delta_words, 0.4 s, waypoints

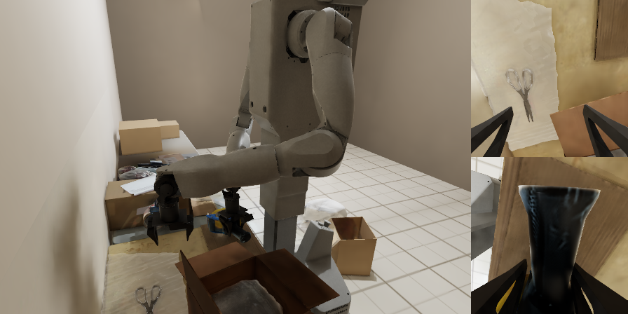R -4 676 978, 8 99 -10, -80 0 -60, 56. L -200 553 755, -1 100 10, 98 -1 20, 90. Base. Camera 745, 0 34 94, 100 0 0

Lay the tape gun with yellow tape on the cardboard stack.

R left 8 down 14 near 18 cw 2 close 41 L down 1 away 1 tipright 1 close 1 B500500500
